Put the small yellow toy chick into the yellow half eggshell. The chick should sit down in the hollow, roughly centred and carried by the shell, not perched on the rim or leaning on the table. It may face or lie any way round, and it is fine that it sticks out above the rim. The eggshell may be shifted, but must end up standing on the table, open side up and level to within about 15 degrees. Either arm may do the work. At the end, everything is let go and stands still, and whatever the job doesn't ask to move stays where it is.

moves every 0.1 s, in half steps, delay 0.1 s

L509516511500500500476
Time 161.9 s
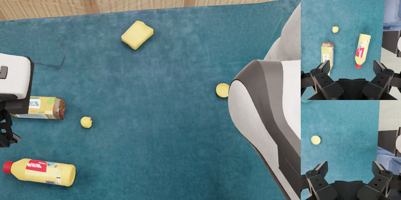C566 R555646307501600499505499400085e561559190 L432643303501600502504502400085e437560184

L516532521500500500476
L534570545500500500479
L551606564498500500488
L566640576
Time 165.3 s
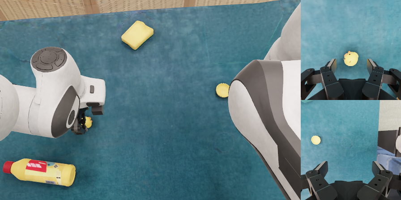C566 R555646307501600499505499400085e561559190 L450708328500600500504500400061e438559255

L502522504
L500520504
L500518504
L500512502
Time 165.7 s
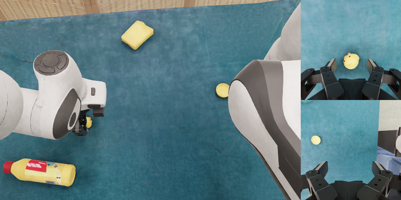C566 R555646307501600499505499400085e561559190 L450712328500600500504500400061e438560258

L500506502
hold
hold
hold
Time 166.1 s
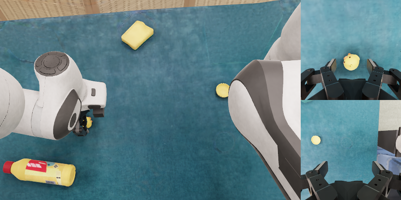C566 R555646307501600499505499400085e561559190 L450713328500600500504500400061e438561259

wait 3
L500500500500500500460
L500500500500500500460
L500500500500500500460
L500500500500500500460
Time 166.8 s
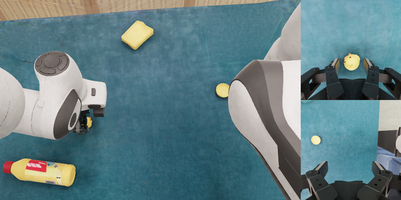C566 R555646307501600499505499400085e561559190 L450713328500600500505500400045e438561259

L500500500500500500460
L500500500500500500467
L500500500500500500470
L500500500500500500470
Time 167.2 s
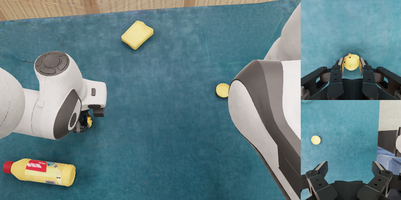C566 R555646307501600499505499400085e561559190 L450713328500600500505500400030e438561259

L500500500500500500470
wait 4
R512500501 L504480500
R522500502 L506458500
R548500504 L532422507
R570500504 L558388507
R580500505 L605390513
R578500506 L643406518
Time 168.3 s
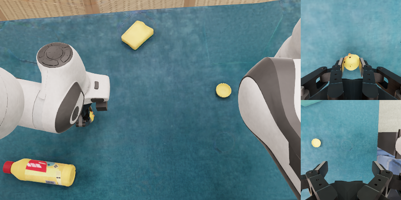C566 R560646308501600499504499400085e562559190 L454705332500600501504501400030e439559255

R560500505 L667440520
R546502506 L673472520494500498490
R528502504 L670492526492498499490
R520504506 L666504532492498499490
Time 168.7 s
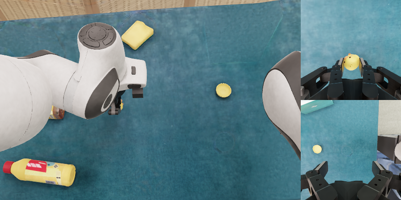C566 R568645308500600499503499400085e561559190 L479695336500600503504503400030e444558251

R514504505 L665510540492498501490
R514504505 L665510544492500501490
R514504505 L667508546492500501490
R514504505 L669506548494500502490
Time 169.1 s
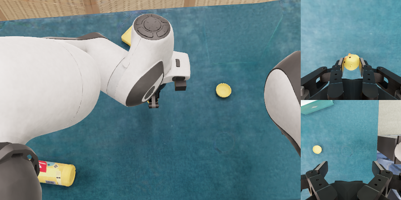C566 R568645308500600499503499400085e561559190 L501695340501600503504503400030e451562258

R512504505 L670504550494498502490
R508502505 L672504550494498502490
R504502504 L670510550494500502490
L670516550494500502490
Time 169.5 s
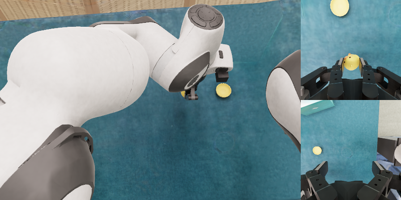C566 R569646308501600499505499400085e561559190 L526695345501600502504502400030e460571267

L649526546494500502490
L627536545494498503490
L589536537496498504490
L561530533
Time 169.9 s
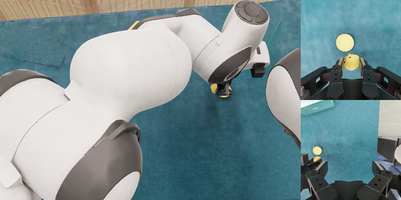C566 R570646308501600499505499400085e561559191 L552699350501600502504502400030e473585275

L534514525
L515500517
L505488512
L499482508
